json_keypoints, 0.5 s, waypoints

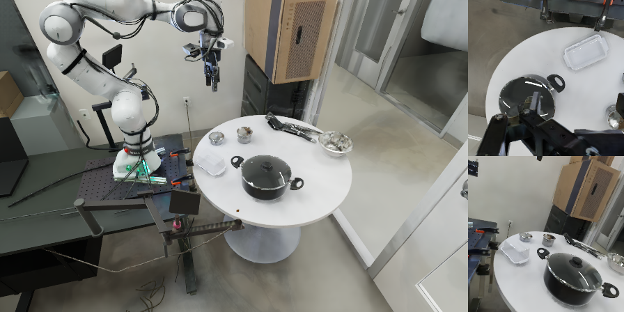R 346 16 500, -8 -17 -98, -14 98 -16, 81. Camera 214 -983 1022, 17 72 -67, 97 -22 0
{"arm": {"points": [355.1, 36.3, 617.8, 352.8, -33.7, 507.9, 338.3, 65.4, 491.9]}}

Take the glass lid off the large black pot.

{"arm": {"points": [494.3, -78.6, 500.3, 488.5, -136.6, 383.8, 490.6, -35.4, 377.5]}}
